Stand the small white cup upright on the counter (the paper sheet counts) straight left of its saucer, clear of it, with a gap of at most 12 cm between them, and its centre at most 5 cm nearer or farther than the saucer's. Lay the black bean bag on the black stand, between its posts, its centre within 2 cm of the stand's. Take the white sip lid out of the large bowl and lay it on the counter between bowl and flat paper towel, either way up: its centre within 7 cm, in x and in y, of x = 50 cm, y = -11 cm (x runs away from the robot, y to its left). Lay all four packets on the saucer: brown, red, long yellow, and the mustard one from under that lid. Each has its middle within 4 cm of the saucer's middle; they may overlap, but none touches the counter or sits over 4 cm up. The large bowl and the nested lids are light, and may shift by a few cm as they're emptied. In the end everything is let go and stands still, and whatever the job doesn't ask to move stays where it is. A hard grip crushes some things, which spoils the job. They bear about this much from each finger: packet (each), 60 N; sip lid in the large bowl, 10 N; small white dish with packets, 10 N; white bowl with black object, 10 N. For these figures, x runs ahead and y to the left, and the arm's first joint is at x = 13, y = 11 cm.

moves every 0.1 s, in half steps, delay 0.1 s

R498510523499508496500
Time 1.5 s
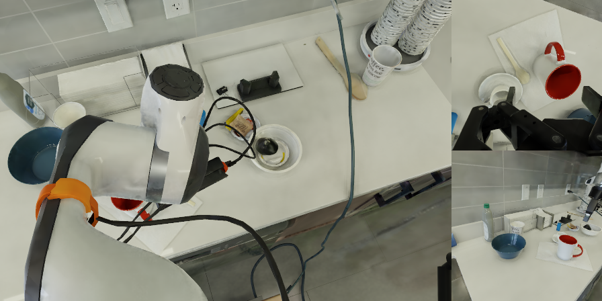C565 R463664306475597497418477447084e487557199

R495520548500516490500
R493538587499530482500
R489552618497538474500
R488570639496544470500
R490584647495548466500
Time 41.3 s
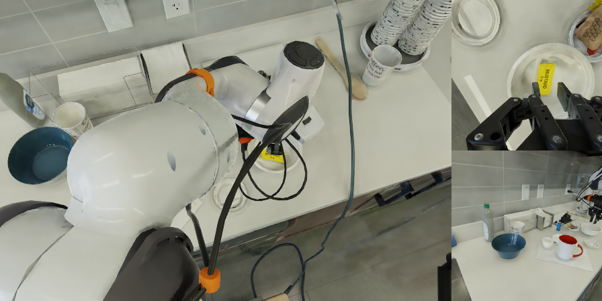C565 R533687341497600502512499599027e471570251

R527534515495524493500
R522524508495514495500
R519518504497512494500
R519514502497510496500
R518516500497510496500
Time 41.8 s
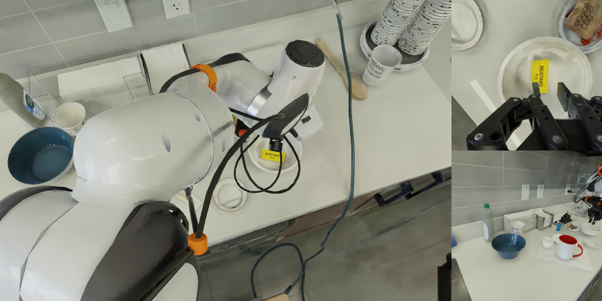C565 R534690343498600501519499598027e470574255

R516514501497508496500
R512512500497504496500
R506508501
R500502502
hold
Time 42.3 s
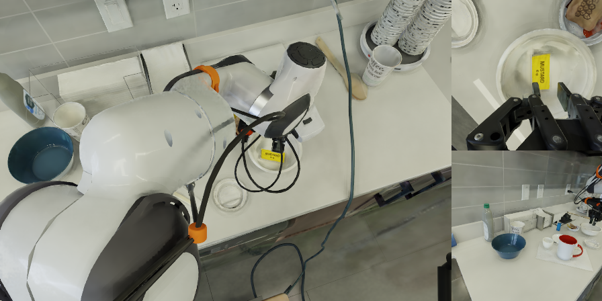C565 R536692343500600499522501597027e470575257

hold
hold
hold
hold
R499514496502500500516
R499532494502498500516
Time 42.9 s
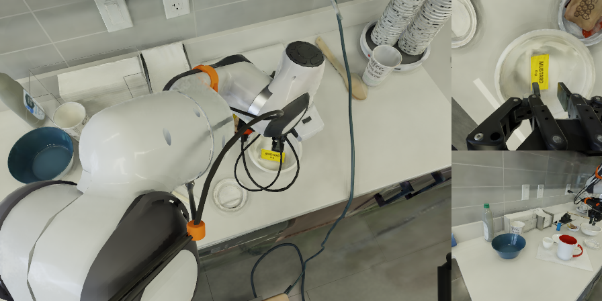C565 R536692343500600499522501597029e469576258

R499556494500498500513
R500580492
R505588493
R509586492502494498500
R511570494502494498500
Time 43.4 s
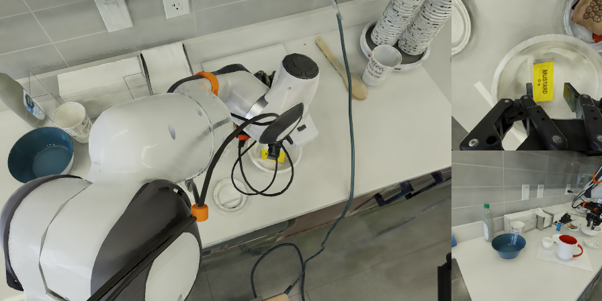C565 R535703343499600499524501597043e470579261

R509554496502494498500
R509536496502494498500
R506526499504494497500
R506516501504494497500
R506510501504494499500
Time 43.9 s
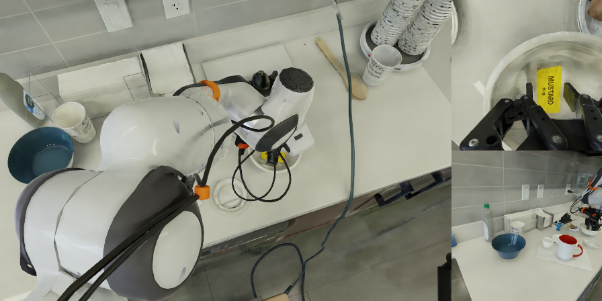C565 R535710343499600499523502597043e470583265

R506508499
R508506498
R506506499
R506506499
R504506497
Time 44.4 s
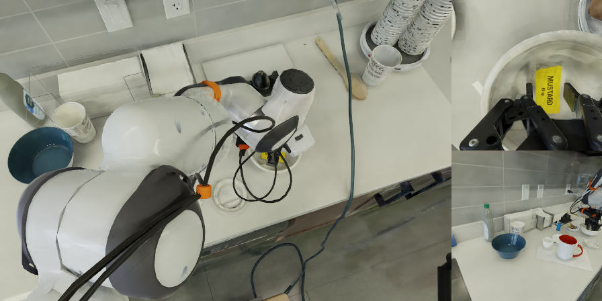C565 R536710343499600500522501598043e470583265

R503504495
R501504496
hold
hold
hold
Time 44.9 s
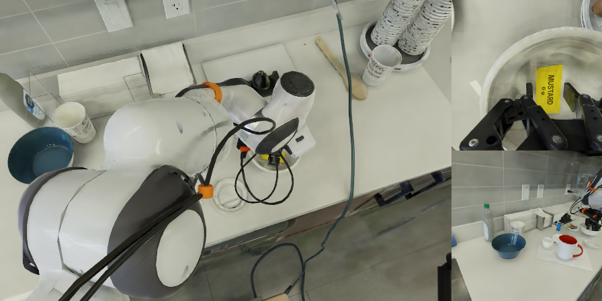C565 R536711343500600500521500598043e470583265

hold
R498500498500502500477
R498500498500502500477
R498500498498502500480
R497502496498500500487
R497502496498500500487
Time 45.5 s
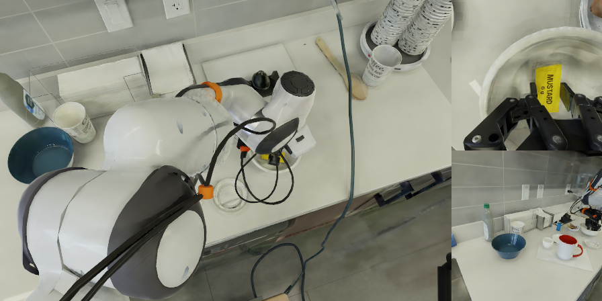C565 R536710343500600500520500598033e470582264

R497502496498500500487
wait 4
R497482496498498500490
R497462496498494500490
R495424497498486500490
R494386499500480500490
R459366498502474502490
R424362495503470504490
R379398487503468506490
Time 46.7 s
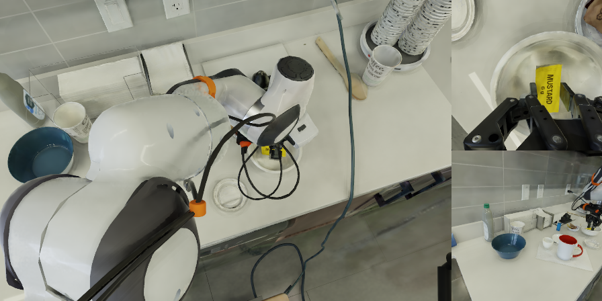C565 R531695343502600499506501600033e468575257

R351436478503468506490
R337466471503470504490
R339480470503470504490
R344484473504472501490
R349482477507472503490
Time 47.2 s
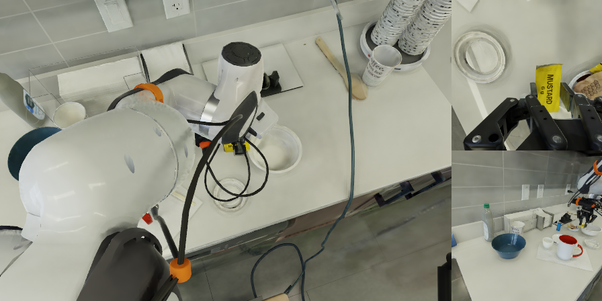C565 R502691340501600497486503599033e466567244

R351480480507472503490
R352480482507472503490
R352488484507470503490
R353500488507470505490
R389536493507472503490
